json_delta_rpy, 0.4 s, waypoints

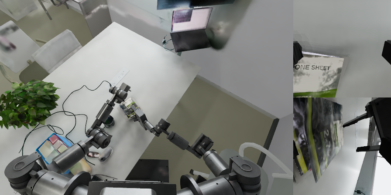R 522 61 85, 69 57 -44, 34 28 90, 96. L 681 138 50, 32 -21 -93, 78 -51 38, 96. Camera 38 -46 1321, 44 1 -90, 3 -100 1

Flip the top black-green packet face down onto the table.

{"right": {"position": {"x": 20.2, "y": 15.6, "z": -7.9}, "rotation": {"roll": 0.0, "pitch": 0.0, "yaw": -0.5}, "grip": 0.86}, "left": {"position": {"x": 0.0, "y": 0.0, "z": -0.9}}}
